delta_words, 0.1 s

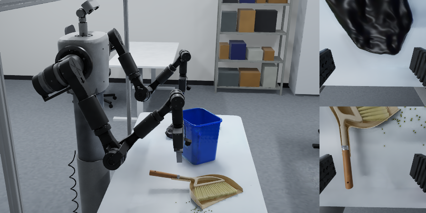R 90 766 1463, 7 100 0, -9 1 -100, 80. L 143 742 2215, -1 100 2, -10 2 -100, 80. Camera 991, 0 34 94, 100 0 0

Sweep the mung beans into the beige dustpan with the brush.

R right 10 down 19 away 56 ccw 2 tipright 2
